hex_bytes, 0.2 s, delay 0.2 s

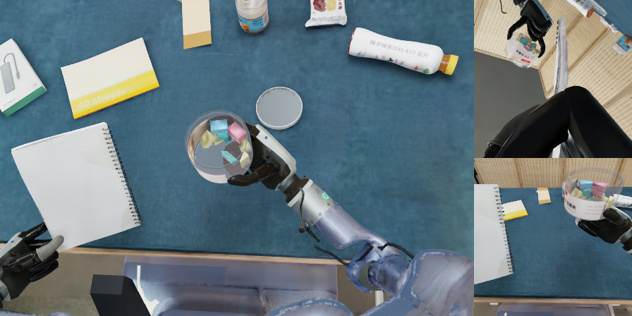R -111 626 288, -53 -82 -22, -37 0 93, 95, tips -18 76 133, -25 155 140, -29 81 83, -46 75 77, -61 73 66. L -410 722 195, 80 -24 55, -34 58 74, 20, tips 12 96 111, 33 115 141, 31 75 86, 43 76 68, 56 77 54. Camera 847, -12 91 41, 99 14 0

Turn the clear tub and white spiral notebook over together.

80080080080080080046B8008008008008008008008008008008008008008008008B38207D97DF826633FFF800800800800800800800800800800800800800800800
